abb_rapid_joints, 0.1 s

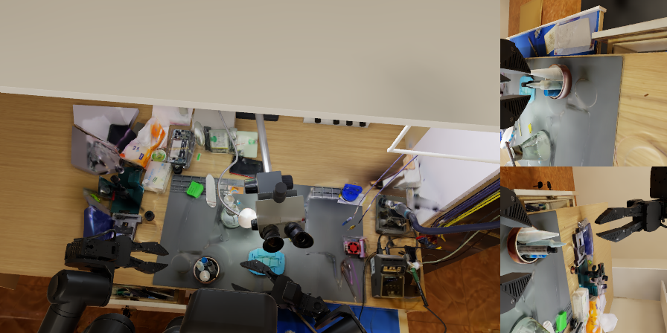R joints 36 -35 14 -127 -7 1 40, 241 -1 97, 29 91 -30, 95 -31 -1, 59. L joints 31 38 27 -148 175 -37 89, 257 225 152, 8 -69 -72, 99 11 0, 28. Camera 47 -31 1275, 43 2 -90, 9 -100 2
T_ROB_R: MoveAbsJ [36.1,-34.5,14.0,-127.1,-7.1,1.0,40.1], vmax, fine, tool0;
T_ROB_R: g_MoveTo 59.3;
T_ROB_L: MoveAbsJ [31.0,38.4,26.9,-148.4,175.1,-36.6,88.6], vmax, fine, tool0;
T_ROB_L: g_MoveTo 27.9;

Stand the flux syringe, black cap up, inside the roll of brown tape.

Stop;
